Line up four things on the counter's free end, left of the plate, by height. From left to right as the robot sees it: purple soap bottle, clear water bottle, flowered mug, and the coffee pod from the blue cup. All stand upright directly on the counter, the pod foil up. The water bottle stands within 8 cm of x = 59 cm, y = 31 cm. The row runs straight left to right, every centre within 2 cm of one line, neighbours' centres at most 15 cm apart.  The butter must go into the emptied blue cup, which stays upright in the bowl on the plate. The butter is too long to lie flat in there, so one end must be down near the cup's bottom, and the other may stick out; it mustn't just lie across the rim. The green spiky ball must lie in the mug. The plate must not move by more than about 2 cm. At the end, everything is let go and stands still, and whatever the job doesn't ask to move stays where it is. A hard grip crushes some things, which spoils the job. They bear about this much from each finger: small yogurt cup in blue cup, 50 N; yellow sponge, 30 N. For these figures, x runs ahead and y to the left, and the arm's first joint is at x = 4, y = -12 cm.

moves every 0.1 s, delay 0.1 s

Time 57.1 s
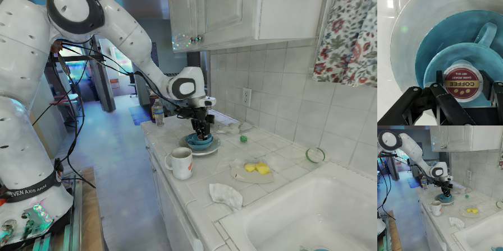C523 R512600435509599495452509587050e422470386

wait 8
R500491501
R500482501
R499469501
R497457500
R488450506500500501490
R480447512501500501490
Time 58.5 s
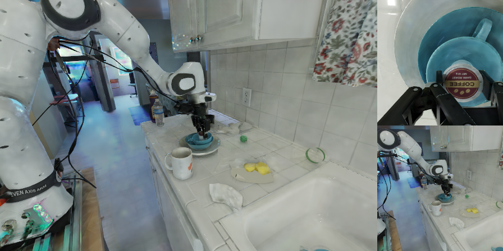C523 R513591435510599496452508587050e419467384

R471457521
R463468527501500502490
R458478530501501502490
R465487522
R466493522501502502490
